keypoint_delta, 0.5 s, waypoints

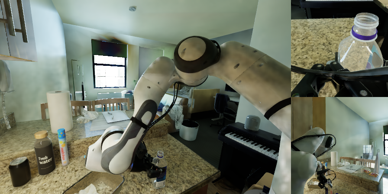R 89 438 500, 86 37 34, 37 -1 -93, 59. Camera 540, 1 19 98, 100 -3 0

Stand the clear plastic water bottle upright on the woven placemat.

R501500500514504461483506536
